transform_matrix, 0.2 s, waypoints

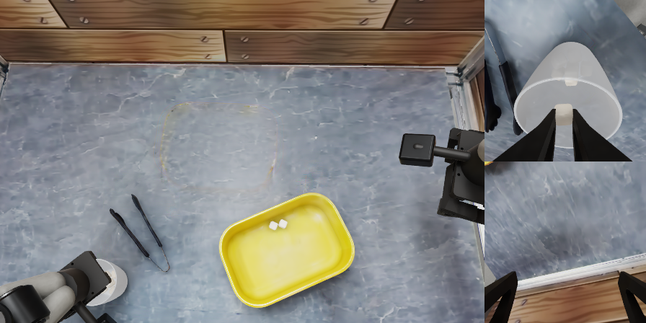R 423 -333 207, -1 0 -100, 96 -27 -1, 89. L 262 268 93, 16 5 -99, -64 76 -7, 14. Camera 254 -24 777, 33 4 -94, 4 -100 -3
right matrix: 0.273 0.962 -0.010 0.423 0.962 -0.273 -0.002 -0.333 -0.005 -0.009 -1.000 0.207; gripper: 0.089
left matrix: -0.748 -0.644 0.161 0.262 -0.646 0.762 0.047 0.268 -0.153 -0.069 -0.986 0.093; gripper: 0.014

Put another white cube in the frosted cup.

right matrix: 0.272 0.962 -0.011 0.423 0.962 -0.272 -0.002 -0.333 -0.005 -0.010 -1.000 0.207
left matrix: -0.756 -0.635 0.159 0.264 -0.637 0.770 0.048 0.267 -0.153 -0.065 -0.986 0.076; gripper: 0.009
